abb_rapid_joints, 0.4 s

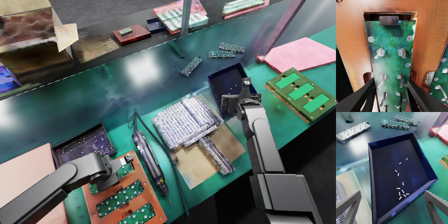R joints -5 8 -1 -85 0 0 35, 598 -277 129, 81 -11 -57, -3 -99 14, 99. L joints -8 -40 -36 103 22 -21 -73, 289 234 40, -3 0 -100, -86 -51 3, 44. Torso joints 0. Base. Camera 219 23 660, 50 -1 -87, 0 -100 1
T_ROB_R: MoveAbsJ [-4.8,7.8,-1.1,-85.1,0.4,-0.3,35.3], vmax, fine, tool0;
T_ROB_R: g_MoveTo 99.0;
T_ROB_L: MoveAbsJ [-8.3,-39.8,-36.0,103.2,21.5,-20.8,-72.8], vmax, fine, tool0;
T_ROB_L: g_MoveTo 43.7;
Set_torso [0.0];
Set_base [0.0,0.0,0.0];

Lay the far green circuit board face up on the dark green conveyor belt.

T_ROB_L: MoveAbsJ [-8.3,-43.1,-34.1,112.5,26.0,-17.3,-79.6], vmax, fine, tool0;
T_ROB_L: g_MoveTo 29.5;
Set_base [-0.1,0.1,0.0];
